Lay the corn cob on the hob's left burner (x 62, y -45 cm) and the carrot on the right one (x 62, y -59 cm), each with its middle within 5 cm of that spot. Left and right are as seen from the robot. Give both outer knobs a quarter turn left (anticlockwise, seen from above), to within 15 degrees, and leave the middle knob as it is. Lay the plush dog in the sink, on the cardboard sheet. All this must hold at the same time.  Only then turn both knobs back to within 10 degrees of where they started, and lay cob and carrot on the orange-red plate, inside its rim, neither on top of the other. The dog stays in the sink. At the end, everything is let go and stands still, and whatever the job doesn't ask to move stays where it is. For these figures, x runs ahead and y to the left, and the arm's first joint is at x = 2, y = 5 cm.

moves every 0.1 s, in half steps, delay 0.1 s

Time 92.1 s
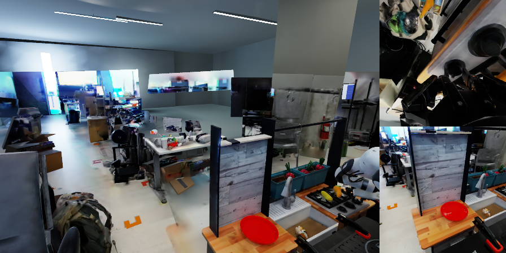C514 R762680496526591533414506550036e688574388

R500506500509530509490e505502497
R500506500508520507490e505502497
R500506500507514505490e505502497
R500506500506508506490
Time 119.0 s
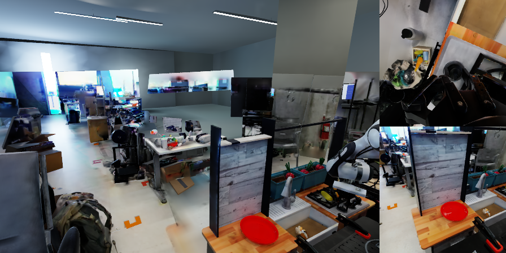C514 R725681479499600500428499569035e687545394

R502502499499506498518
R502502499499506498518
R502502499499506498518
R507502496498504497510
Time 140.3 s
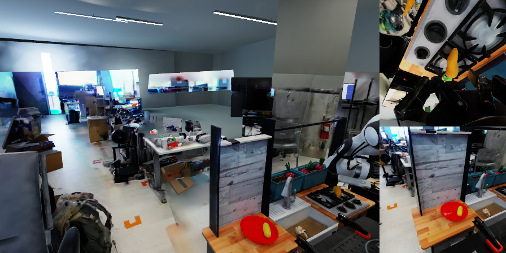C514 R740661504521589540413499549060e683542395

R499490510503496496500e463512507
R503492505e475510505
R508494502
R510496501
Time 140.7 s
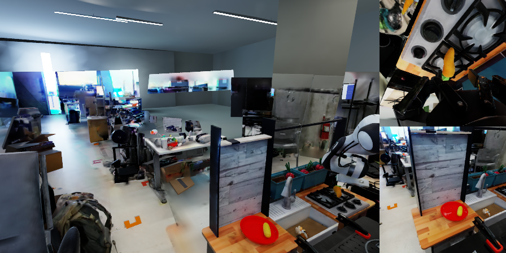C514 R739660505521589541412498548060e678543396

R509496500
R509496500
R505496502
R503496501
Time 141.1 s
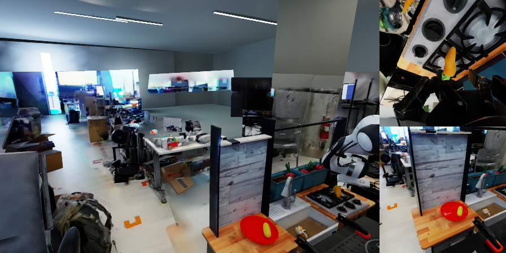C514 R740660505521589541412499548060e678544396

hold
hold
hold
hold
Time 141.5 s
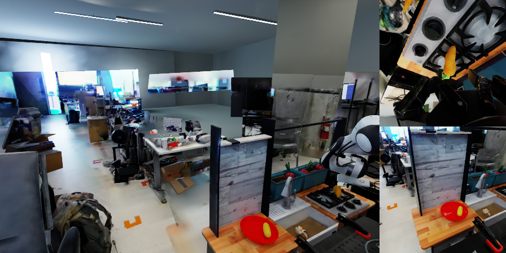C514 R740660505522588541412500548060e677544396

R504504503e502508499
R510516510e508530498
R519532521e518560495
R526550529502502499500e528592489
R527566535e538620478
R523576533e545636470
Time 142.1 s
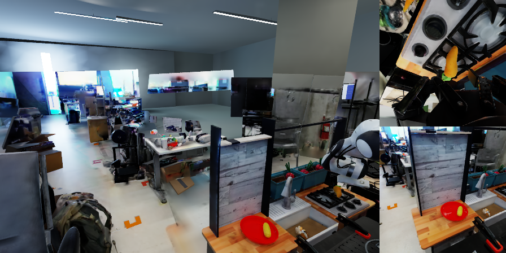C514 R741662506522589540412500547060e678548396

R518576529e547638462
R510568522502502499500e543626458
R508548518e536600462
R507524517e527568471
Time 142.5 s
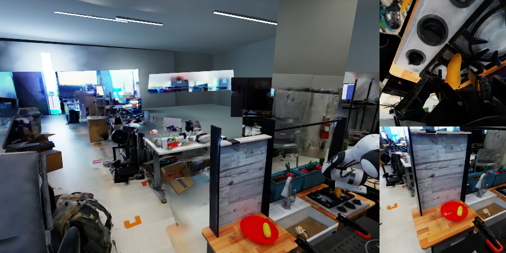C514 R742674509522589540412501547060e682565392

R511506515
R513496511
R517492506
R517494502
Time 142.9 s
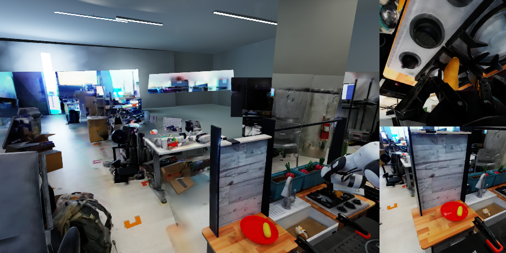C514 R741677511521589541411500546060e684572390

R518496499
R517498497
R511500499
hold
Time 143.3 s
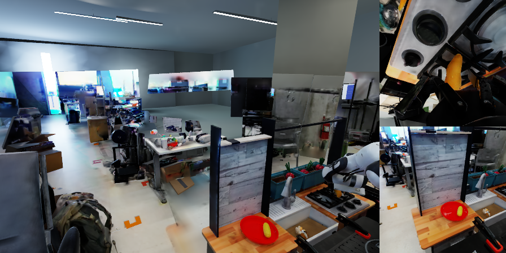C514 R743676511523589541412500548060e685572389

hold
R494500501
R494500501
R496500500
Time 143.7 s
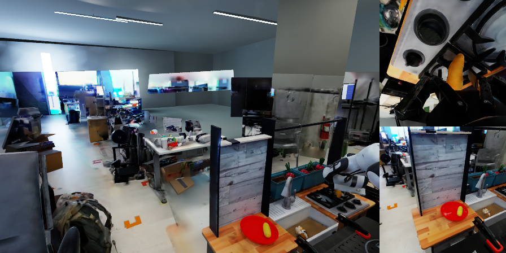C514 R744676511523588541413500548060e686573389

R497500499501498502460
R498500501500498500460
R500498500500498500460
R503496501500498500460
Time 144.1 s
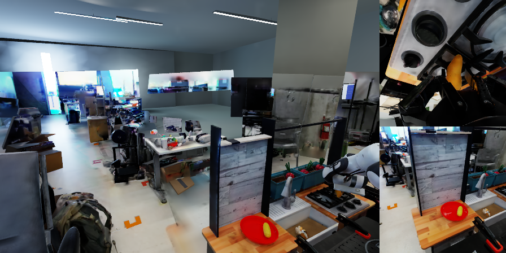C514 R743677511522589541413500549047e686573389

R502496499500498500464
R502496499500498500474
R503496501500498500479
R503496501500500500479
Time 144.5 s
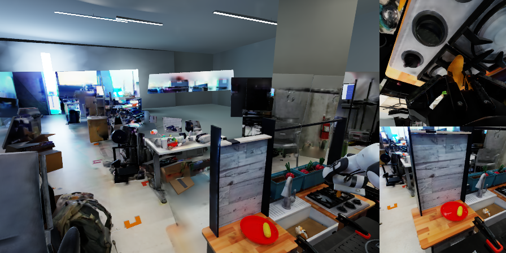C514 R743677511522589541412500548022e686573389

R502496499500500500479
hold
hold
hold
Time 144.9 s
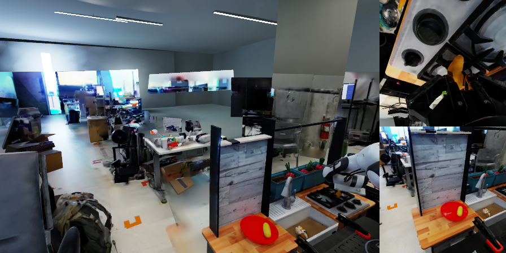C514 R743676511522589541412500547022e686573389

hold
hold
hold
hold
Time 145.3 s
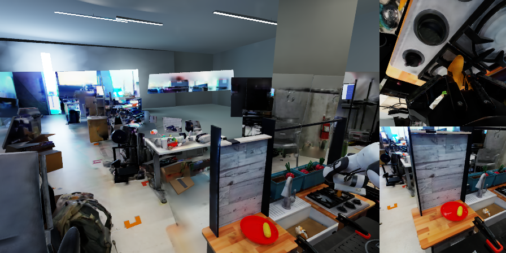C514 R743676511522589541412500548022e686572389

hold
hold
R497500502
hold
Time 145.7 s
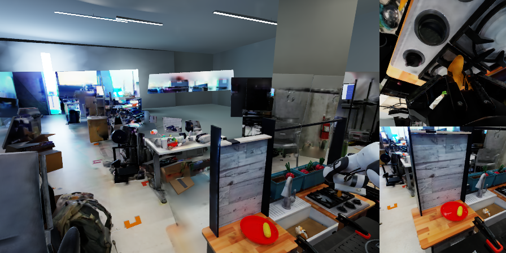C514 R743676511522589541412500548022e686572389

hold
hold
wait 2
R500486496
R497472490
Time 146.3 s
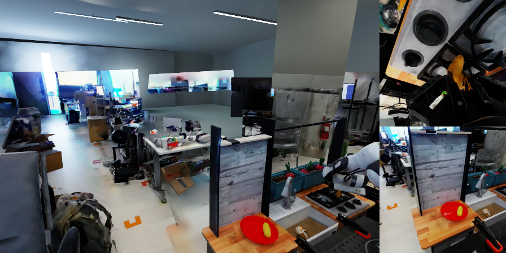C514 R743676511522589541412500548022e686572389

R485438477
R472408463
R441398437490500506490
R415402410483502510490
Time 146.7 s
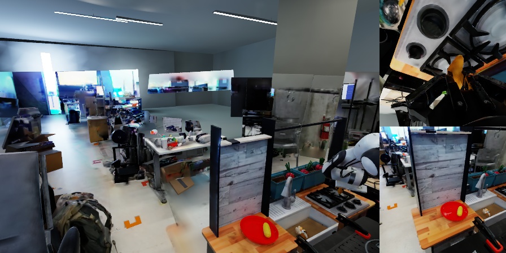C514 R743667511524587544412500548022e681560393

R381440370472502516490
R365482328462504519490
R356514301456504520490
R357518298455504518490
